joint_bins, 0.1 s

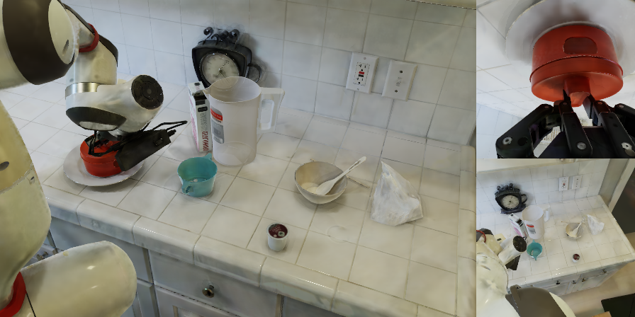R joints 51 11 -30 -132 92 148 -124, 543 277 88, 32 62 -71, -91 41 -5, 24. Camera -227 -342 771, 74 25 -62, 32 -95 0

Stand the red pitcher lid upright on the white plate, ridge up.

128 129 128 128 129 128 127 0
